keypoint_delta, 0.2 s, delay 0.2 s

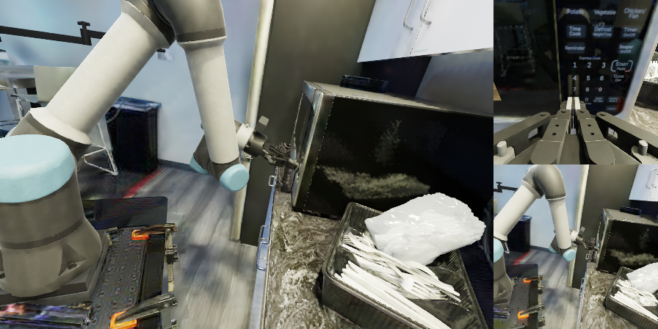R 175 265 623, 93 34 -17, -18 0 -98, 1. Camera 382, 5 41 91, 99 -12 0

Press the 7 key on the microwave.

R493500501499501494501501503
